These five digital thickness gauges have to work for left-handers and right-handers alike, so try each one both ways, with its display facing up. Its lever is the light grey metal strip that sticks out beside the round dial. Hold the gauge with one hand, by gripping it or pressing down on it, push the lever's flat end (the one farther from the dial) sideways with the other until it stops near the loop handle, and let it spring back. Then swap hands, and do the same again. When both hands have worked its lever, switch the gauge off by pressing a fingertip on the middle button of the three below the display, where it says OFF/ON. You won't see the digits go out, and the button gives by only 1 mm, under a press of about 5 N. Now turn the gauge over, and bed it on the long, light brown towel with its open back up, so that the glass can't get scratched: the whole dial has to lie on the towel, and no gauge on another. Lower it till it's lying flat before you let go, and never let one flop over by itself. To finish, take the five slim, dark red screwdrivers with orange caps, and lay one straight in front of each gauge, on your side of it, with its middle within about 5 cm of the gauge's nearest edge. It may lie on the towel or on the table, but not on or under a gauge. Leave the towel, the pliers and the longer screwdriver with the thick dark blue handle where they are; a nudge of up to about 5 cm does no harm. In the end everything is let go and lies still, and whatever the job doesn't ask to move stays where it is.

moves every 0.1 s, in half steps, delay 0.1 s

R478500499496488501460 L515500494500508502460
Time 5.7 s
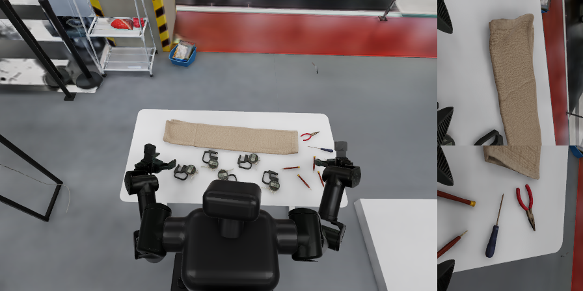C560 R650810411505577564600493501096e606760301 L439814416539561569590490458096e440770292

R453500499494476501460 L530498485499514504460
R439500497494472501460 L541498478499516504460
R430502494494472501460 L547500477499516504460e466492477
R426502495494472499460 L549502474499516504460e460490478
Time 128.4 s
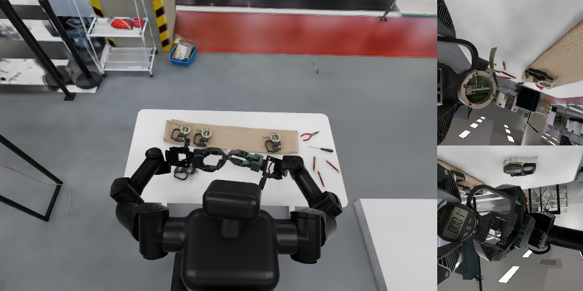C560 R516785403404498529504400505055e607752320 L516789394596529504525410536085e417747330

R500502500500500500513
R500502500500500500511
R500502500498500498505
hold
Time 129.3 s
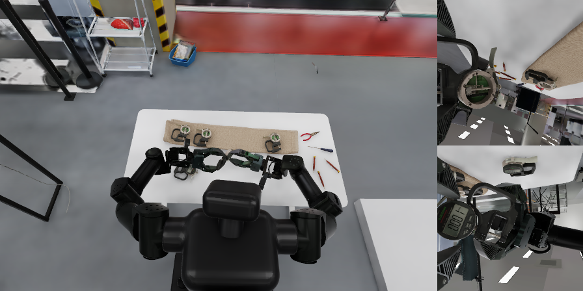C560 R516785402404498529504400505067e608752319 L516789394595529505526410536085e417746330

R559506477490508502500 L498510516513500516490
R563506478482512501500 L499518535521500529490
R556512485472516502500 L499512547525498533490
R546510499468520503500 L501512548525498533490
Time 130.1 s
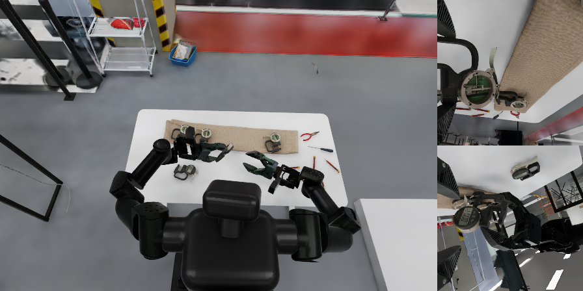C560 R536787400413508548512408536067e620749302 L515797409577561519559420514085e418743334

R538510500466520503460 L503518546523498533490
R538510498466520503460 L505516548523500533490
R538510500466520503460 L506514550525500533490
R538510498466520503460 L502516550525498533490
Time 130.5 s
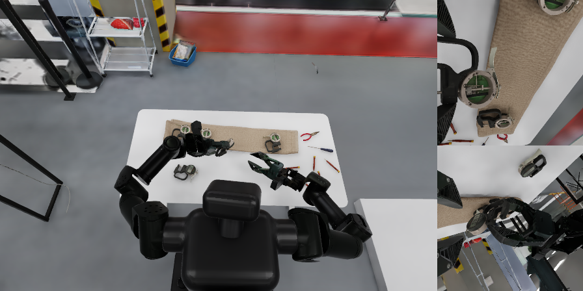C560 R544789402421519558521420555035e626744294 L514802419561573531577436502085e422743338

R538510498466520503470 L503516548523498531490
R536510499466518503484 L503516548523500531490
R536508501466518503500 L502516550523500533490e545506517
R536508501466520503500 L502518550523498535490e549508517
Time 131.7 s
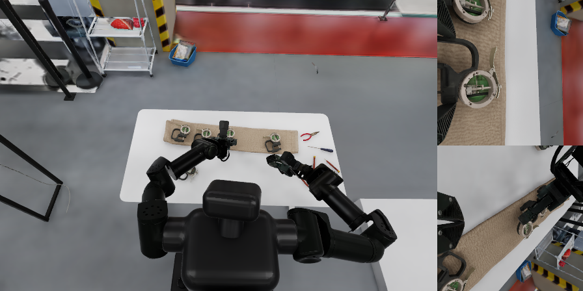C560 R568795404446559559558475578000e636729290 L514816446508574567599499489085e449744348

R525506502478514503500 L499524504
R521496507482512503500 L500526502
R515498506484510502500 L500512502
R513498506486508502500 L500502502
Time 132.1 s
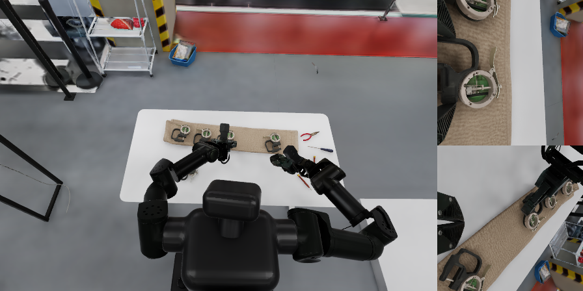C560 R573796404450567555565486575000e636729292 L514821446507573568599500490085e451745347

R511498506486508502500
R511500504486508504500 L500500502
R509500503488508504500 L500500502
R509502503488508502500
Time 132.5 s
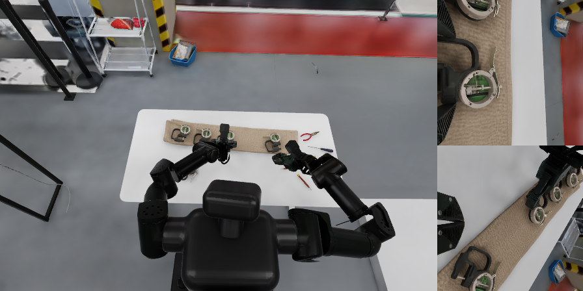C560 R576796405452571551569495572000e636730296 L514822446507573568599500490085e451745347

R505498503488508502500 Le495492507
R500498502492504503500 Le495492507
L496500503
L496500503
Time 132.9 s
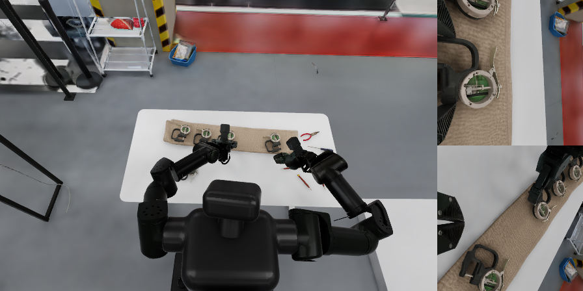C560 R578796405454574549572499569000e635731298 L515822446507573568599500489085e451744348

R496502499
R496502499
hold
hold
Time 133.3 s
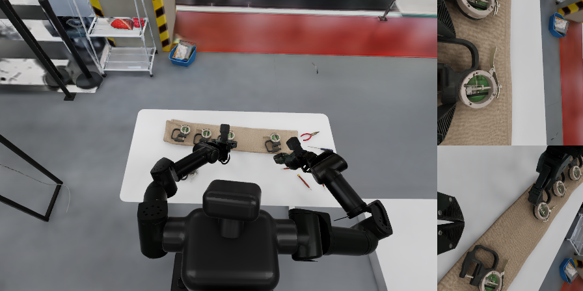C560 R577796405454574548572500569000e635731298 L514822446507573568599500490085e451744348

hold
hold
L498498502500500500514
L498500500500500500510
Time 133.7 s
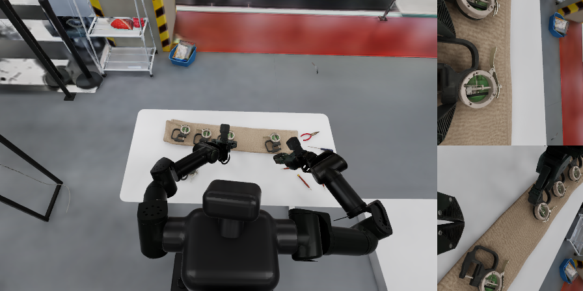C560 R577796405453574548572500569000e635731298 L514822446507573569599500490085e451744348

L500500500500500500508
L502502498
L502502498
L502502498
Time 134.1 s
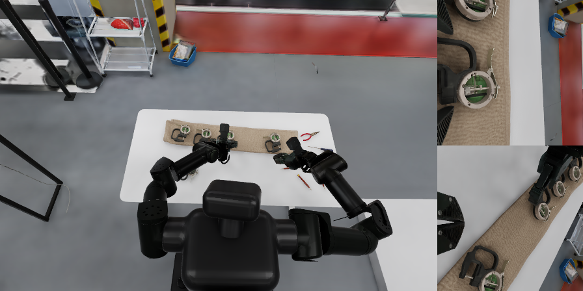C560 R577796405453574548572500569000e635731298 L514821447507572569599500490094e450744348

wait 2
R479502495502492498500 L502478498
R456506490504484497500 L502452498
R435506484506482499500 L489442496496508501500
R429508483506482497500 L478450489494514503500
R424510481504482497500 L468454489495512505500
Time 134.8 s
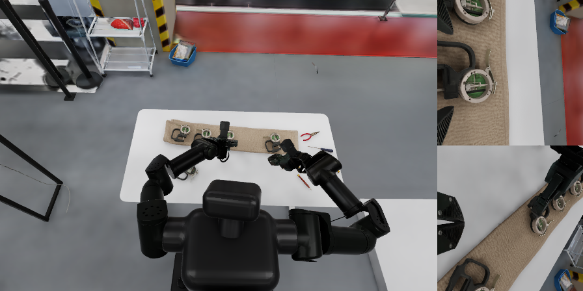C560 R568798403450574546565497576000e634732299 L513815444509575566599501486094e446741349

R454504489502490500500 L483470494498508502500
R456504489502490500500 L476484489496510503500
R444506488504486497500 L464498473493514505500
R424508481504482499500 L451498471493514505500
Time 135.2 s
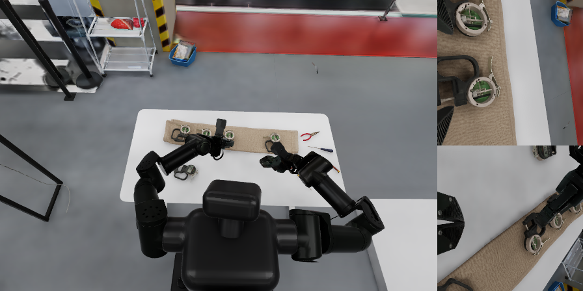C560 R557799400447573542558495581000e631736302 L508810441512577562597503478094e438738349

R424508481506482499500 L455498468493516505460
R426508481506482497500 L455498468493518505460
R424508481504482497500 L455496470491518505460
R425508483504482499500 L453498471491516507460
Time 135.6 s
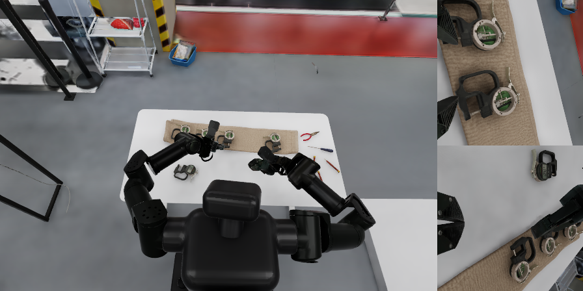C560 R543801397443573538547491588000e627740306 L499811434516582555594505466065e428734348

R425508483504482499500 L455496472493516507460e464486487
R426508481506482497500e467528519 L455498468493516505460e463488485
R429508483506482497500e467528521 L455496470493514505466
R424508481504482499500 L451498471493516507480
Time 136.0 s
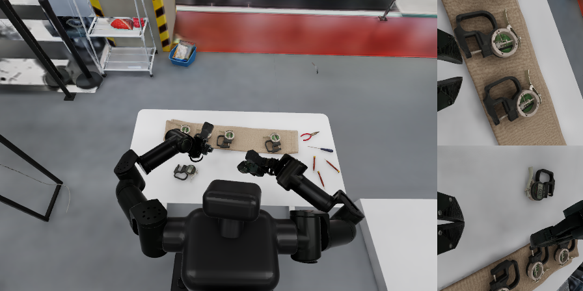C560 R528803393440573533535487593000e621745311 L489811427519586548589506454014e420731346

R427508483504484499500 L455496470493518505494
R456504490502490500500 L469498482497510505500
R456504489502490500500 L471498484497508505500
R446508490506486497500 L466500473493514505500
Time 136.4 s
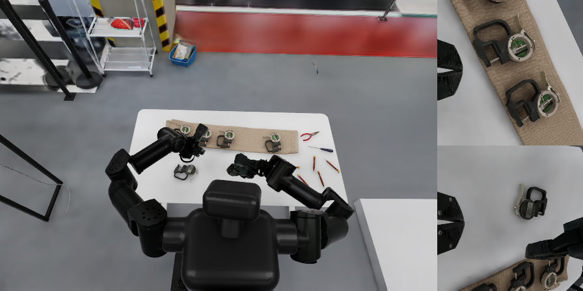C560 R516805390437573528526485595000e615748315 L482811422520589542584507446000e414727344

R426510481504482497500 L449498471491516507500
R427510483504482497500 L451496471493516507500
R427508483506482499500 L453498471493516507500
R429508483506484499500 L453500469491516507500
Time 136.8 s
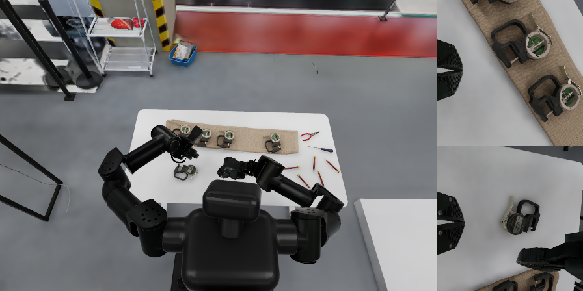C560 R502807387435573523514482597000e609750321 L473811415521592534577506436000e409723342

R458506490502490498500 L471498484497510505500
R456504490502490498500 L471496484497510505500
R446508490504486497500 L463498471492514503500
R426510481504482499500 L451498469493516507500e477486481
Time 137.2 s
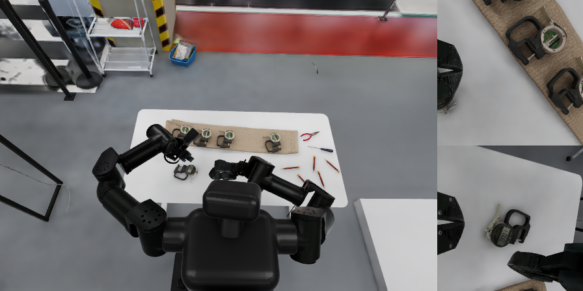C560 R492808384434573519505479598000e602752325 L467811410521594527570505429000e406719340

R458506490504490499500e467510509 L469500482497508505500e486496488
R458504490504490497500e467510509 L475500482494510503500
R446508488504488497500 L466500473492514503500
R437506483504486499500 L458498474495514507500
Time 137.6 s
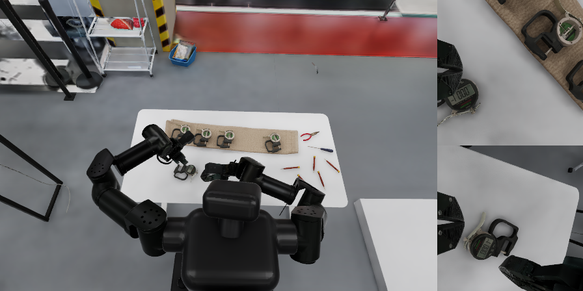C560 R481810382434574514496477597000e595753329 L460811405520596520563503422000e402717338

R460506490502490500500 L471498480497510505500
R479504495502492498500 L475498484494508503500
R488502500 L475498484494510503500
R490500500502496500500 L476498487497510505500
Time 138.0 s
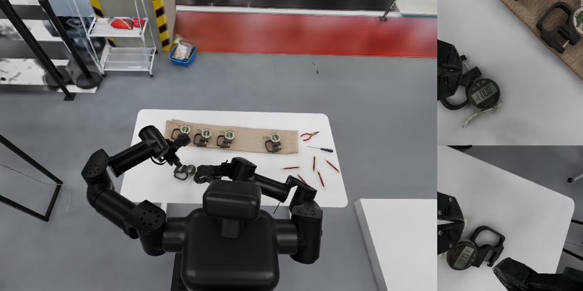C560 R473811380434574511488476596000e589753332 L453811400518597515557502418000e399714335

R492500499 L480500489498508502500
R494502501502498500500 L486500490498506502500
R494500501 L486500490496504503500
R496502501500498500500 L489498492496504503500
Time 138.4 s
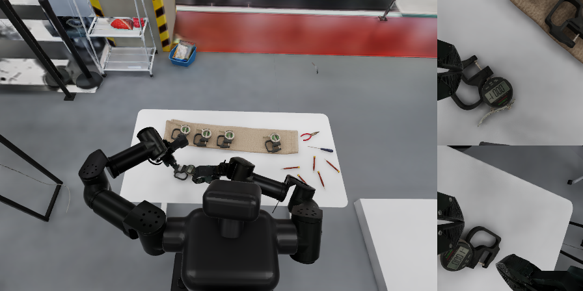C560 R472811379433574510486475596000e588753332 L450812397517598512552501415000e398712334

L489498496
L489498496498504502500
L489500492496508503500
L493498495
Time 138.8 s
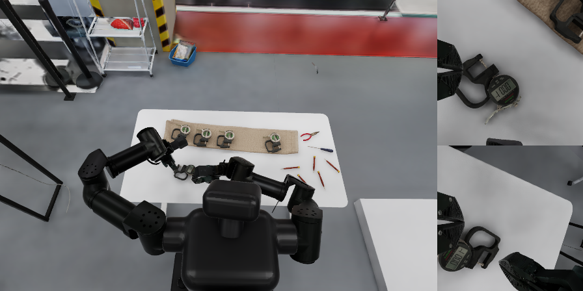C560 R471811380433574509486475596000e587753333 L448812396516598509550500413000e398711334

hold
hold
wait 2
R500510500 L498518502
R500520500 L501536504
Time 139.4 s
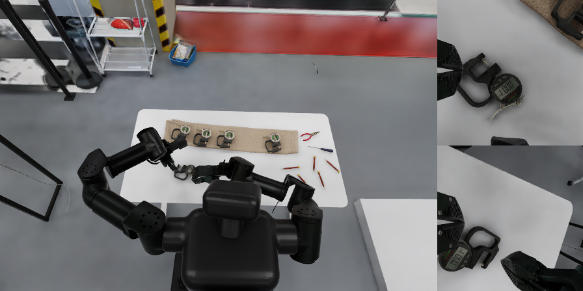C560 R471811380433574509486475596000e587753333 L447812396516598508548500412000e398711334

R500536500 L500548498
R500546498 L500548498
R502546498 L497536494
R502540498 L497524490
